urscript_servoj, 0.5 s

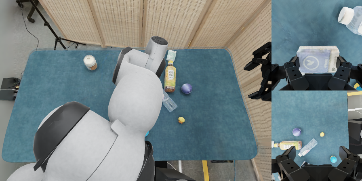R joints 20 -30 -23 -123 -11 95 48, 403 -322 452, 0 1 -100, -100 3 0, 85. L joints -57 39 34 -105 -21 119 -26, 512 -6 71, -23 16 -96, -54 -84 -1, 66. Camera 188 1 843, 37 3 -93, 10 -100 1
servoj([0.3543, -0.5222, -0.4043, -2.1542, -0.1956, 1.6660, 0.8293]) # right
rq_move(1) # right
servoj([-1.0014, 0.6767, 0.5872, -1.8248, -0.3685, 2.0856, -0.4512]) # left
rq_move(58) # left

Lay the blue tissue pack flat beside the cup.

servoj([-1.0596, 0.6438, 0.5823, -1.9388, -0.4962, 2.1424, -0.7011]) # left
rq_move(178) # left
